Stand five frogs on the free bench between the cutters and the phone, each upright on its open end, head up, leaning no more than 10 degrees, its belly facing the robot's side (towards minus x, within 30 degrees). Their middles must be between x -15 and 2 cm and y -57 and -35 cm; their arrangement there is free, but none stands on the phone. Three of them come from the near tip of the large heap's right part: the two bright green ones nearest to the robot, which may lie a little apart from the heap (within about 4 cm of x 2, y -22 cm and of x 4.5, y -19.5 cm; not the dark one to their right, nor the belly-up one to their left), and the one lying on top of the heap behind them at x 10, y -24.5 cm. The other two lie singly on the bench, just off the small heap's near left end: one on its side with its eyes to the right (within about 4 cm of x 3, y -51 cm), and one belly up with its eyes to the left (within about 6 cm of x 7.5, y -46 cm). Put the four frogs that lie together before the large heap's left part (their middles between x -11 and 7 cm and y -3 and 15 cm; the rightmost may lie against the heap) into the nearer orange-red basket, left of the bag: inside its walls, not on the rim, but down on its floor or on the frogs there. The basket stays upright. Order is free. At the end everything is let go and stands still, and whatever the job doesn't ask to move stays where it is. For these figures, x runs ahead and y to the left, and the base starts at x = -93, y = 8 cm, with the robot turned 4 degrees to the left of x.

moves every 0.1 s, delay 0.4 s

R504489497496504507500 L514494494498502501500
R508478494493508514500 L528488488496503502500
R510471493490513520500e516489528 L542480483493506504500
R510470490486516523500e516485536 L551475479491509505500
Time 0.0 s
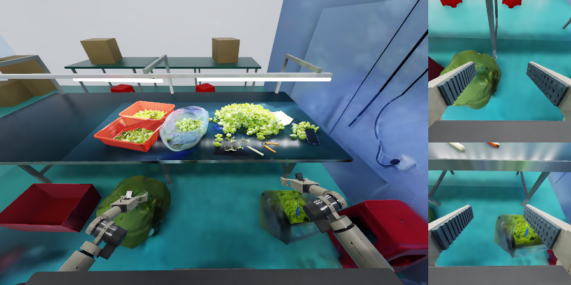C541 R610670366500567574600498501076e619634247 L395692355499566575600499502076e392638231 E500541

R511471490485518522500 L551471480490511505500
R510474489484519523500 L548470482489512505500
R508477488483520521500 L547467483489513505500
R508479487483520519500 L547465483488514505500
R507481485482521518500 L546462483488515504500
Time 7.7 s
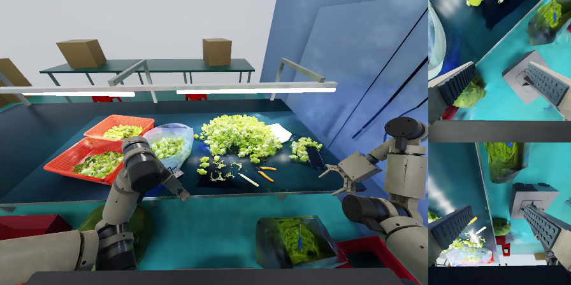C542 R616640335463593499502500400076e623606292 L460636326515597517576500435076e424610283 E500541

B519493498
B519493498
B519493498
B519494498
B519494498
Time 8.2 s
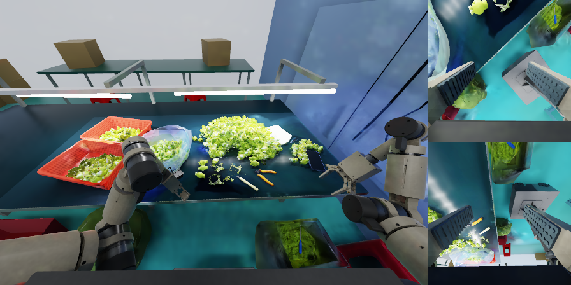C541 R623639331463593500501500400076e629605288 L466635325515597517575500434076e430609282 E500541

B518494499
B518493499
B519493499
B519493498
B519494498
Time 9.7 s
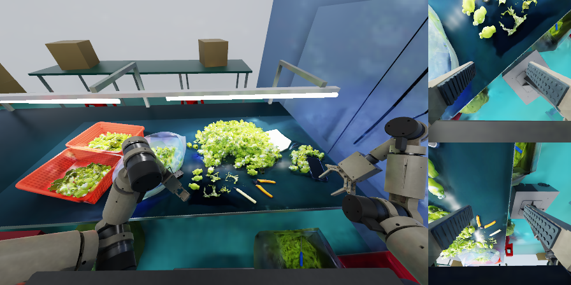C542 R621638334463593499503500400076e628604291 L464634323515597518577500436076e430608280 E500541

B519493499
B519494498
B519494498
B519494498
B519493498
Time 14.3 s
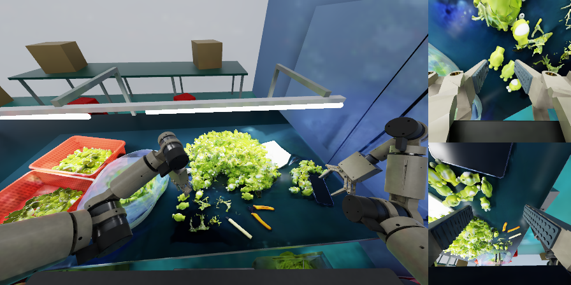C541 R623640332463593499502500400076e630605289 L464653335501600500577499436043e423600294 E500541

L499509500
L499518500500501500500
L498521500
L499520500e490503502
L499518499e490501503
L498515500
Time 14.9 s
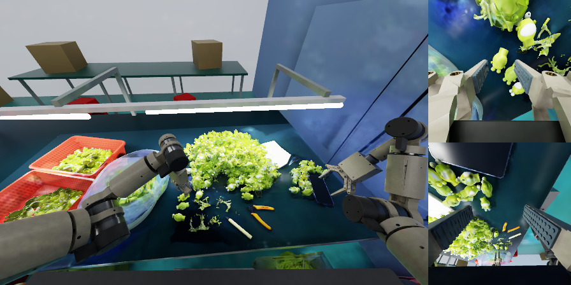C541 R623640332463593499502500400076e630605289 L464657336500600500577500436043e421600295 E500541

L499510500
L499507500
L500504500
hold
hold
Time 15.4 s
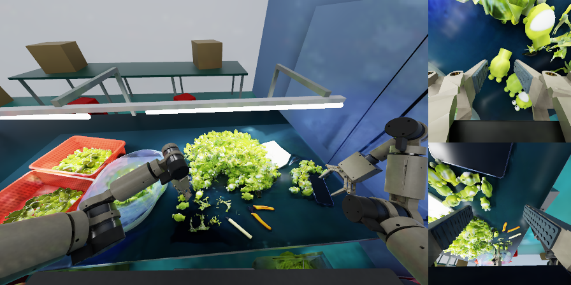C541 R623640332463593499502500400076e630605289 L464666336500600500577500436043e418602294 E500541

hold
L500500500500501500477
L500500500500500500477
L500499500500500500484
L500499500500500500494
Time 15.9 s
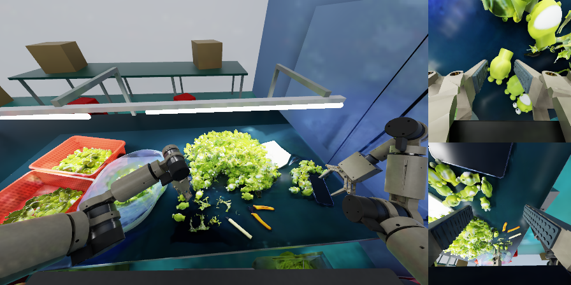C541 R623640332463593499502500400076e630605289 L463668336500600500577500436043e418603294 E500541

L500500500500500500494
L500500500500500500494
L500500500500500500504
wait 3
L499481500
L498463500
L490448504501498500500
L481439505501496501500
L468444508501494501500
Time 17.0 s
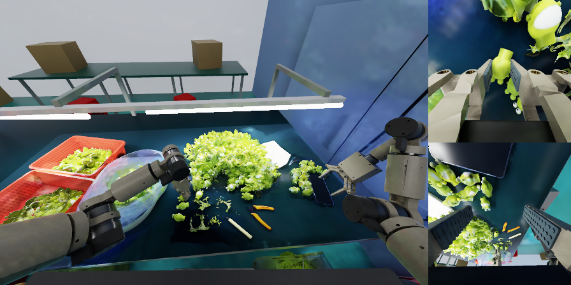C541 R623640332463593499502500400076e630605289 L463666336500600500576500435026e418602295 E500541

L458450510502493501500e472476517
L449459510502492502500e464480516
L442465510502492503500
L439475508502491502500
L436483507502490502500
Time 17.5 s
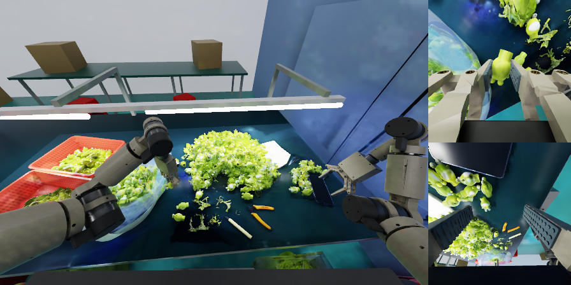C541 R623640332463593499502500400076e630605289 L452638338498600500580501441026e414593300 E500541

L434490506502490502500
L433493505503490502500e446494497
L432494504503489503500e442491494
L430494505502488503500
L432495505502488502500
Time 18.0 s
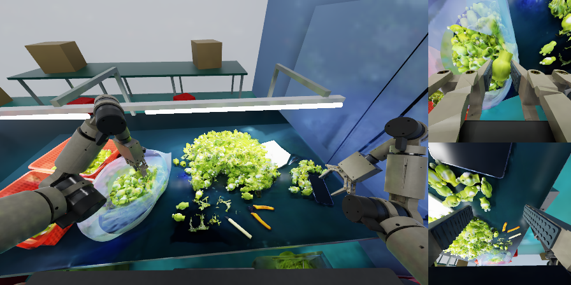C541 R623640332463593499502500400076e630605289 L419624342494600503589507455026e393587304 E500541

L432494504503489503500
L435495504503490503500e455487483
L438496504503490502500e457484482
L434498501503489502500
L432502499503489502500
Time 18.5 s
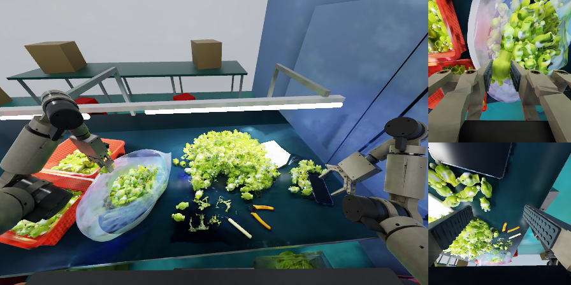C541 R623640332463593499502500400076e630606289 L383621345488599506596513474026e367584300 E500541

L432509495503490502500
L433514493503490502500
L435520490502490502500
L437523487502491502500
L438525486502492502500
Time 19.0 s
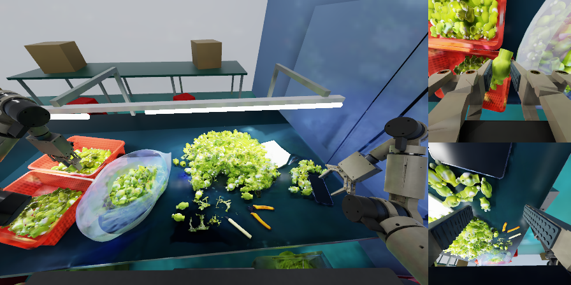C541 R623640332463593499502500400076e630606289 L348621346483598509598517494026e347579289 E500541

L438526486502492501500
L441531486502493501500
L445537487502494501500
L463540490500496501500
L479539493
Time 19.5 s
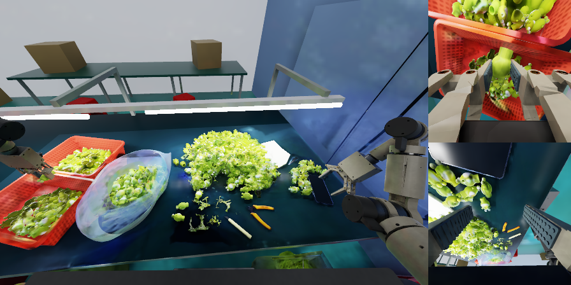C541 R623640332463593499502500400076e630606289 L313632341479597512597520511026e335582275 E500541

L491530497
L498522498
L500511499
L500503499
hold
